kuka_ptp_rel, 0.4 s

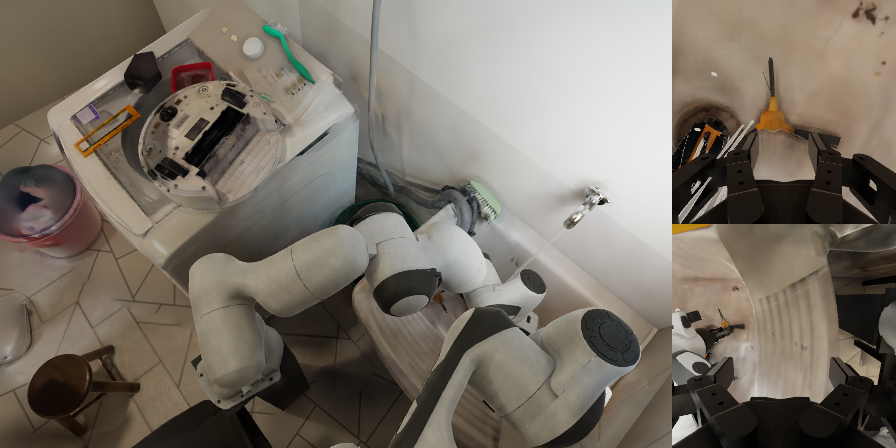R joints 1 -40 0 -154 0 113 45, 327 -205 494, -2 -1 -100, -100 -3 2, 85. L joints -21 62 -12 -89 4 141 -6, 522 -145 61, -21 -6 -98, -91 -35 22, 45. Camera 28 -81 1300, 30 35 -89, 76 -65 0

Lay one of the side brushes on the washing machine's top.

L: PTP_REL {A1 -0.45, A2 1.88, A3 0.25, A4 1.49, A5 0.11, A6 0.15, A7 0.11}
L: GRIP(45.3)
